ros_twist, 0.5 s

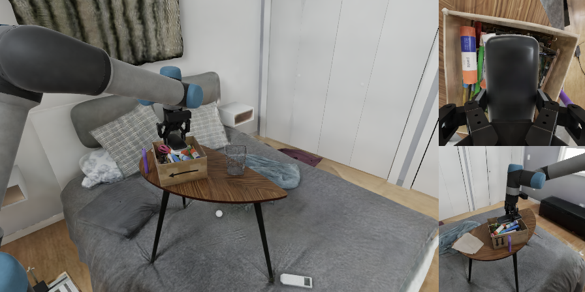R 715 103 154, 8 10 -99, -79 61 0, 63. Camera -75 -454 586, 82 37 -44, 40 -92 -1

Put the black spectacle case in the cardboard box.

twist: {linear: {x: 0.007, y: 0.051, z: 0.003}, angular: {x: 0.02, y: -0.01, z: -0.22}}
gripper: {position: 0.023}
